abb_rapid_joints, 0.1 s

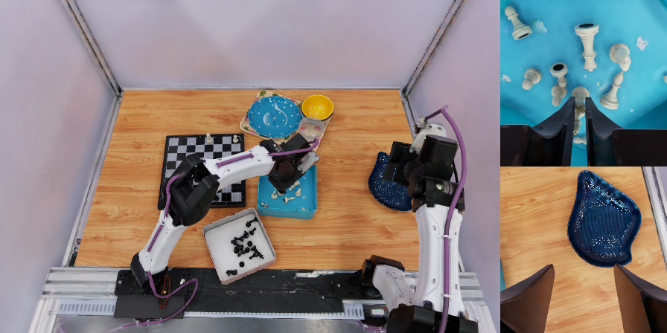R joints -15 52 56 -44 0 0, 254 -369 221, 73 -18 -65, -24 -97 0, 60. L joints -52 127 101 -43 0 1, 292 -71 35, 21 -28 -94, -80 -61 0, 9. Camera -169 11 958, 51 2 -86, 2 -100 -2
T_ROB_R: MoveAbsJ [-14.6,52.3,55.6,-44.1,-0.5,0.0], vmax, fine, tool0;
T_ROB_R: g_MoveTo 60.0;
T_ROB_L: MoveAbsJ [-52.3,127.1,100.5,-43.1,-0.2,0.6], vmax, fine, tool0;
T_ROB_L: g_MoveTo 9.5;

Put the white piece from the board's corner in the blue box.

T_ROB_L: MoveAbsJ [-52.5,126.7,100.7,-43.0,-0.6,0.6], vmax, fine, tool0;
T_ROB_L: g_MoveTo 0.0;
